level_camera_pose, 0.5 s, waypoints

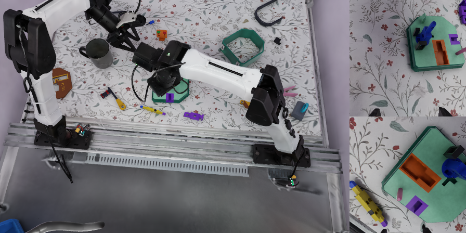R -37 743 350, -13 98 16, 78 0 62, 32. L -142 721 512, 65 72 -25, -16 -19 -97, 53. Camera 854, 0 95 31, 100 -1 0
R491686337487598516578500562032 L464680378565572475484481403053

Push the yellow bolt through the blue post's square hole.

R486689325477597510541500591033 L464680378564572475484481403054
